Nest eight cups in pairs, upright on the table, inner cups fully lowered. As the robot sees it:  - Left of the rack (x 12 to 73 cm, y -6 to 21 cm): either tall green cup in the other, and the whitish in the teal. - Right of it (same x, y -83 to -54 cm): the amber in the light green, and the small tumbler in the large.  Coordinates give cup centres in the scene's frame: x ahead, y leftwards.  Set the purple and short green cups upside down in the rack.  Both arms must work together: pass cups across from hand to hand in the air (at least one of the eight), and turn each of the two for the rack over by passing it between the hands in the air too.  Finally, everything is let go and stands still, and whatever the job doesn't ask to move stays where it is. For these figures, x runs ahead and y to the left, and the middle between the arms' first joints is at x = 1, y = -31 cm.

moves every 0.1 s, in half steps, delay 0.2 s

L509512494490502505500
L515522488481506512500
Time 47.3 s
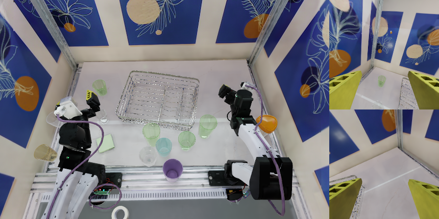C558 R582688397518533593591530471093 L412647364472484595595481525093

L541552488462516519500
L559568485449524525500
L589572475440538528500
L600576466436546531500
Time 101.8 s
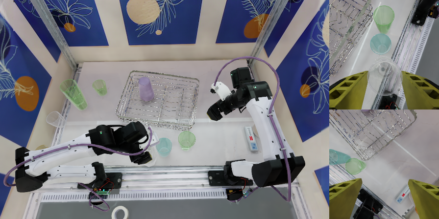C558 R555680366473591532577501564093 L479695325544588518538500407062

L502496504
L501496503
L501500503
L503502502
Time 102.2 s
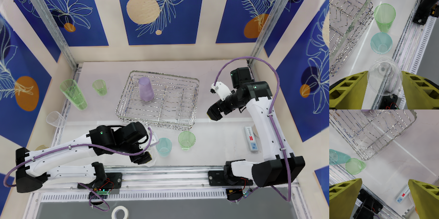C558 R555680366473591532577501564093 L478696325545587519538501408062

L507506500500502496490
L511510502502502494490
L511530502503502492490
L513544501503502492490
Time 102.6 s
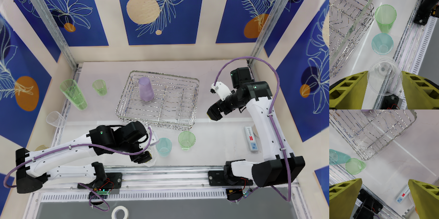C558 R555680366473591532577501564093 L479696326545587520538501407062

L511560502
L511564502499502497490
L511552502
L509540501499502497490
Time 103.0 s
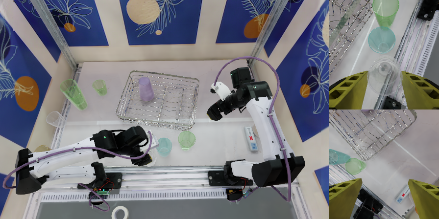C558 R555680366473591532577501564093 L478706326545587520538501407062

L507526500498502499490
L504518498
L504512498
L502510497
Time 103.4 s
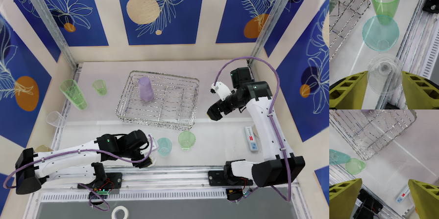C558 R555680366473591532577501564093 L478712326545587520538501407062

L499510497
L498510496
R499500497 L496510495497502505490
R498498496 L496510495497502505490
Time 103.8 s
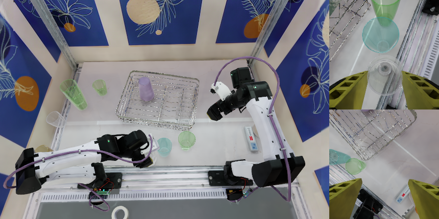C558 R555680366473591532577501564093 L479712326546586520538501407062

R489496488 L494504494497502505514
R478494482500496500500 L492496495497502505507
R449496473500486500500 L482484491496502507506
R429498467502480501500 L468476487494502513500
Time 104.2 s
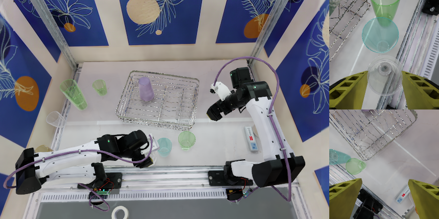C558 R554680366473591531576500565093 L479712326547586520537501407066

R394510455500468500500 L462450500494498513500
R372522448498462499500 L463426514496494510500
R355534437498456499500 L466412580507474497524
R348546433498454499500 L464416633514458490524
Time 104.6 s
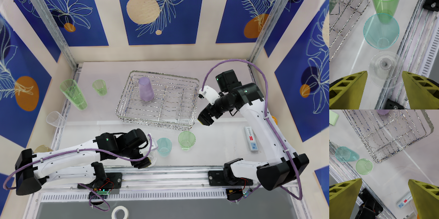C558 R540679360467590527563499578093 L476710327543588519538501408069

R347556432498452499500 L441434669518440490513
R344558433499450502500 L433446678519434493500
R343558434502448504500 L427448676520432491500
R341558433503446507500 L423444683521428489500
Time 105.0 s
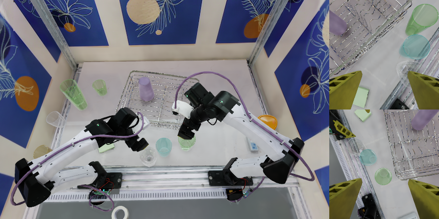C558 R510684344458590513529500596093 L465700351536586537567504426092

R350568434502448504500 L416444683524428489500
R355574434502450504500 L407444682525424490500
R383570443501458503500 L398450677526422493500
R406560450501464503500 L390452674526420493500
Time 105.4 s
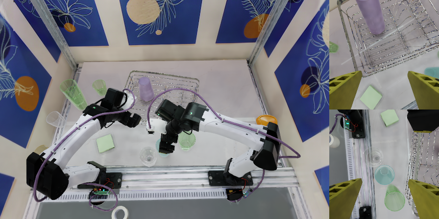C558 R488695333458591501501499600093 L451697378521583552589506456092

R440542467499476502500 L382456669526418493500
R461532476497484501500 L374458666526416493500
R475518484496490500500 L367464659526416493500
R484510488496492500500 L363470655527416495500
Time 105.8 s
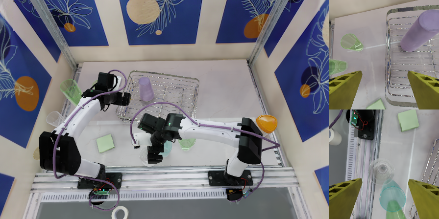C558 R478703327459591496488499599093 L435696399502580560599506488092

R488508490496492500500 L359484645527418495500
R491508487496494500500 L358494640525420497500
R493510489496494500500 L380512611523436498500
R493510489496494500500 L404524589520448498500
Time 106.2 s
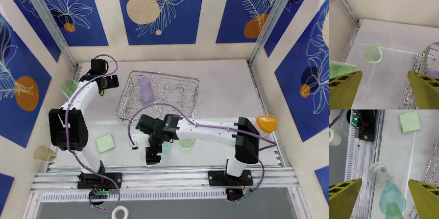C558 R476704327459591495486499599093 L412698424477576562595503531092

R495510490496496500500 L441530548512468500500
R495506492 L467526529506480502500
R498502496 L482506522508486503500
L486492519510488504500
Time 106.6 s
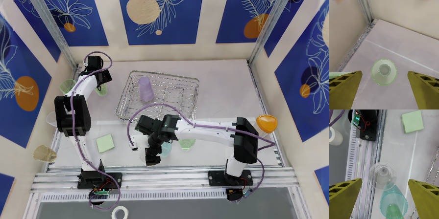C558 R476705326459591493485500599093 L402706432468575558589502546092

L486492515508488503500
L487494513506490502500
L488496511505490503500
L488496511505490503500
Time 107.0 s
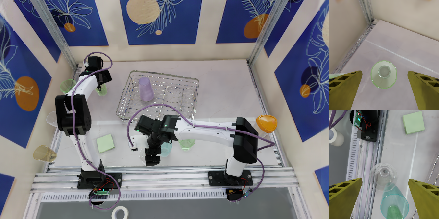C558 R475705325459591492484501599093 L401707433468574559588501547092

L489494510505492503500
L492492509504494500500
L496488510
L497488508
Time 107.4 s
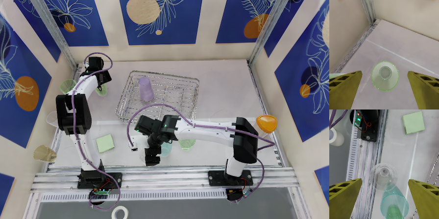C558 R475705325459591492484501599093 L400708434465573558587502550092

L500494504
hold
hold
hold
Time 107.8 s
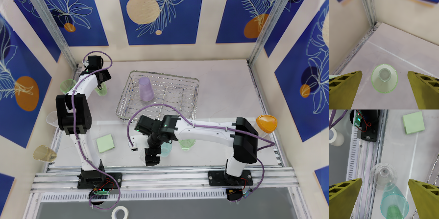C558 R475705325459591492484501599093 L399706435464572559586501551092

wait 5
R494514498502500501500 L504522498500500500500
R488526497502500504500 L506542499503500499500
R494540494502500501500 L507560497
R507552493500500496500 L505578492
R510540495 L506574487
R506524499 L507558485497500501500
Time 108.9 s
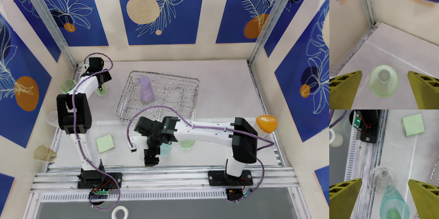C558 R474708325458590492483500599093 L399711435464571560586500551092

R503512499 L506534487
R503512499 L505520492
R506512499 L505518492
R507514497 L506520490
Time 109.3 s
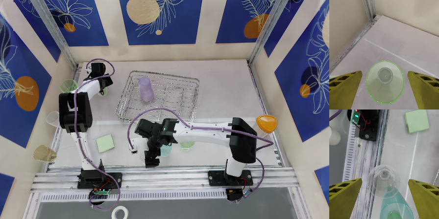C558 R474710325458590492483500599093 L399716435464572560586500551092

R508512498 L506522487
R507510500 L506522487
R503504502 L505518489
L503508492
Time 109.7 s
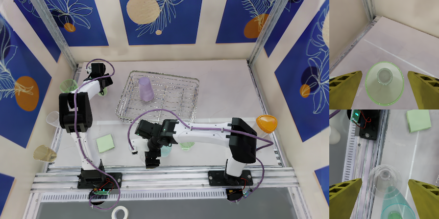C558 R475711324459591492483501598093 L399717434464571560586500551092

hold
hold
hold
L502496501
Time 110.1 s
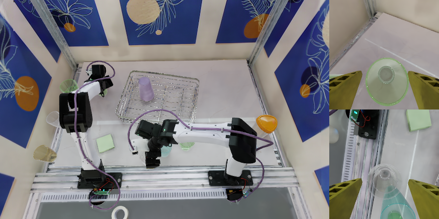C558 R475711325459591493483500599093 L399719433464572559586501552092

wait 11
R500504500
R497510501
R496518502
R493526503
R493526503 L502498501500502500460
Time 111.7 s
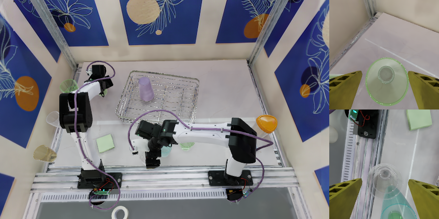C558 R475712325459591493484500599093 L399719433464572559586501552092

R493524503500500504500 L502498501500502500460
R494516501 L500490500500502500460
R497510501501500503500 L500482500500502500460
R496502502 L502470497497502501460
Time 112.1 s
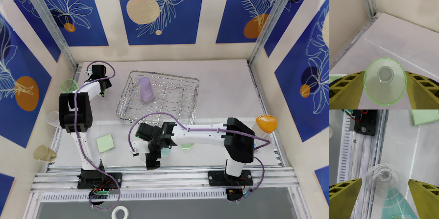C558 R476718324460592493484501599093 L399719433464572559586501551073

R494496501 L503458492496504500460
R497498501 L509426489493510500490
L515398488494516498490
L537368471495538497490
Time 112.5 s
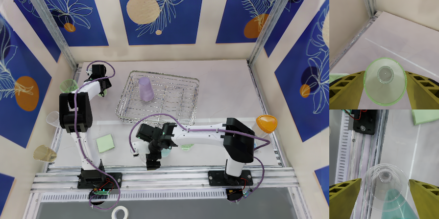C558 R475718324460591493484501599093 L399719432464574557586503551073

L557354451496560495490
L581354423498584496490
L595362409500602496490
R500498500499500502460 L605390396500612496490
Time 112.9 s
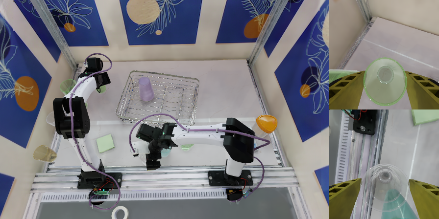C558 R475718325460591493484500599093 L404702428474575560593503537073

R500498500499500502460 L607420386496614495490
R502492501500498500460 L604438383498614496490
R503488502498498499460 L603442381501614498490
R511476505498496496460 L606452377502616497490
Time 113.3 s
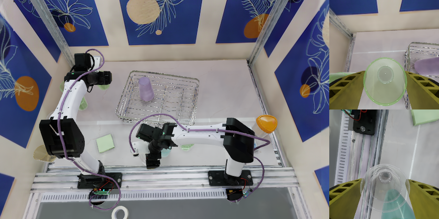C558 R475718325459591493484500599082 L418681415506573568599501490073

R517464506495496492490 L609458375503618495490
R528438515494496487490 L606474380503616492490
R530414524491496485490 L602482382502614489490
R528368534492500486490 L598486385503608488490
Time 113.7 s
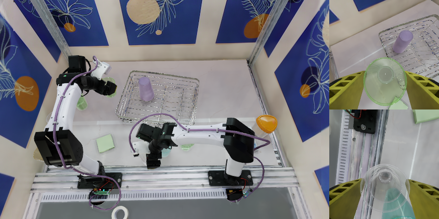C558 R476717324462592492483501599082 L432677399538575554581501442073

R532340532494502487490 L594490389502604485490
R562324537496514488490 L584498404501590487490
R594326545497526489490 L572504415499576487490
R633366570498542485490 L554500440499552487490
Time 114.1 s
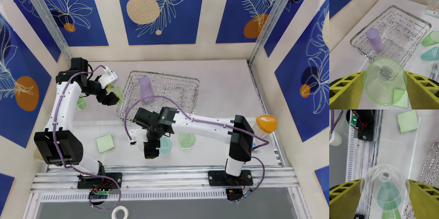C558 R475697331462592494486501599082 L444677385559575531545502411073

R655394588499554483490 L541494457497536486490
R669422599501562484490 L530490471497522486490
R671436603501566487490 L523488479494514487490
R665454606504568490490 L519488481492510486490
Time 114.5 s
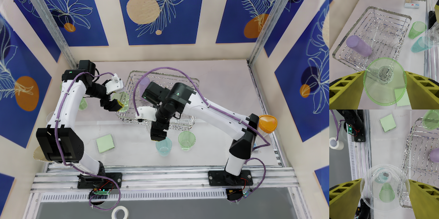C558 R489678345465594501507501600082 L450679379564575518522504403073

R657468611505570492490 L519486481492508486490
R650484618506572494490 L519486481491508485490
R647498623506572494490 L518486483491506485490
R649508624508574498490 L517488485492506486490
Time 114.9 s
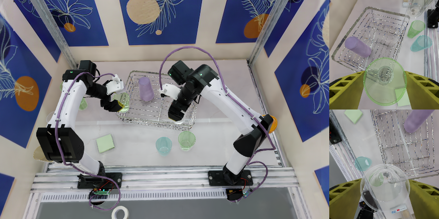C558 R514675368474595515548500588082 L450679378564575516520504402073

R645516627511576502490 L512488489495504490490
R639526632514578504490 L509490494497502493490
R636530637517580506490 L504494498
R633542642521580508490
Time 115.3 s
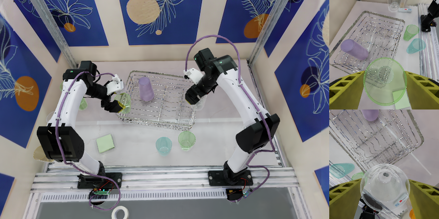C558 R536678384482595524575498566082 L452678376568572512518500402073

R634548643522582509490
R628558642526578512490
R624564642529576511490
R588582605525552509490
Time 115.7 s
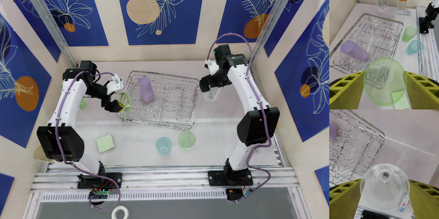C558 R557688403491594534596498529082 L453677376569571512517500402073

R554594572523532505490
R523592535515514502490
R509582522512504500490
R508550524513502499490
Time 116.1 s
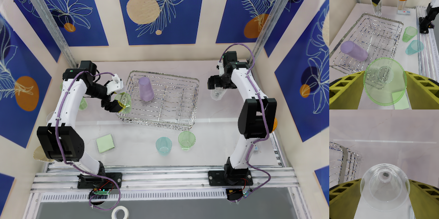C558 R569709413498593538600501503082 L453677376569571512517500402073

R508530521511502497490
R508508521510502499490
R509498520510502499490
R509496515508502498490
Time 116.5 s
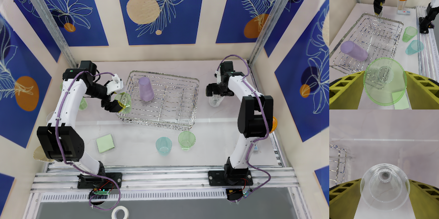C558 R569717413498593538600501503082 L453677376569571512517500402073

R509494513506502499490
R509494508
R510496506
R510496506
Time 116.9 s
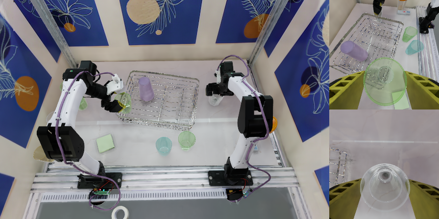C558 R569718414498592540600501503082 L453677376569571512517500402073

R507496507
R506496506
R504496505
R505496503
R505496503
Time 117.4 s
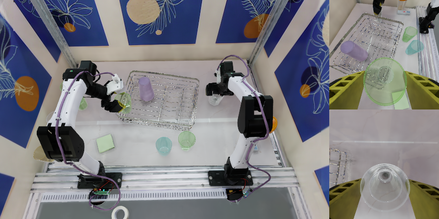C558 R569717415498591541600501503082 L453677376569571512517500402073

R503498502
R503498502
R503498502
hold
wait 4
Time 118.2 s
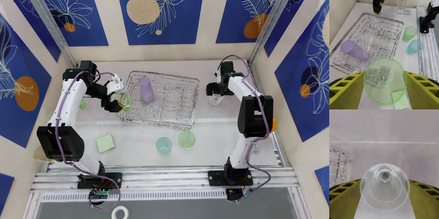C558 R570717415498591541600501503082 L452678376569571512517500402073

R500490500500500500514
R501484498500500500512
R498470492497498501511
R495454485
R483420482498490503500
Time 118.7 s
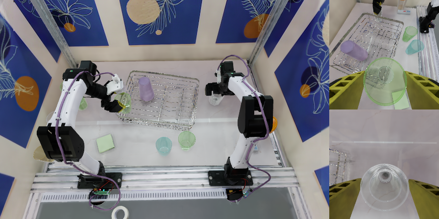C558 R570717415498591541600501503092 L452678376569571512517500402073

R472394477497484508500
R421382464508462517500
R373380451521442527500
R328396427524424534500
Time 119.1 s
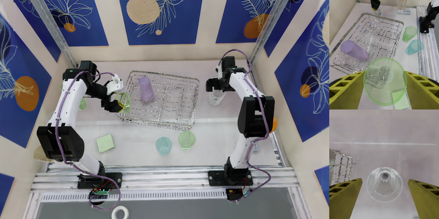C558 R569706418496589545600502505092 L452678376569571512517500402073

R302412416526412538500
R295430416528408539500
R300436419532410539500
R300450424531408541500
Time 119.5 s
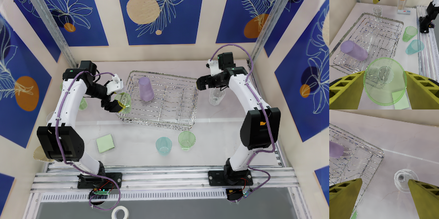C558 R548692410471581551593511535092 L452678376569571512517500402073

R299460425531408541500
R300464424533408542500
R299464418536406544500
R299458418540406546500
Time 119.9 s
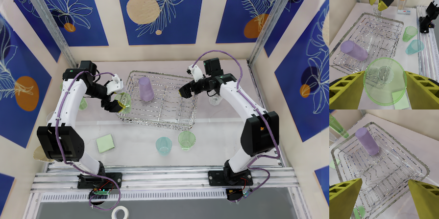C558 R517688400436566540564518574092 L452678376569571512517500402073

R302456420541406547500
R310476416538408545500
R319488412535410541500
R347494420530422535500
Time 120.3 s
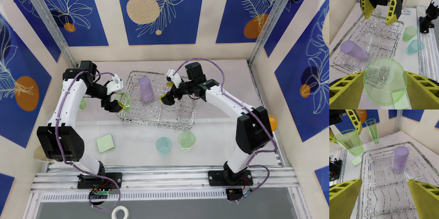C558 R488685390413547517525512596092 L452678376569571512517500402073

R371492431523434531500
R411488446516452524500
R437492458508464517500
R463490465504474512500
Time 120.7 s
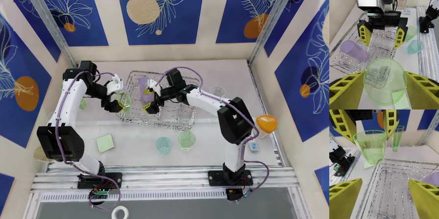C558 R469690383407537495497505600092 L452678376569571512517499402073

R476486471504480509500
R482484472502482508500
R484484473502484508500
R484486473503484507500
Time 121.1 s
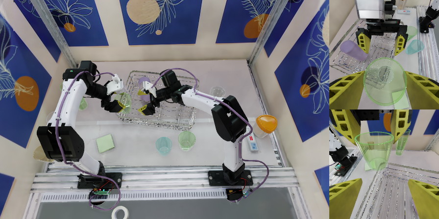C558 R464691382407534490490503599092 L452678376569571512517499402073

R484488473501484506500
R487492475500486504500
R493498481499492502500
R499504490
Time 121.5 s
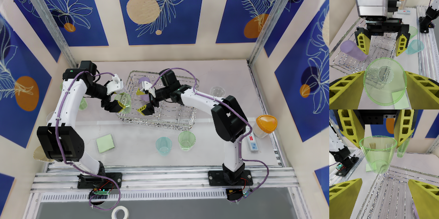C558 R462688379406532486485500599092 L452678376569571512517499402073

R502504497
R501506498
R503506499
R503506499
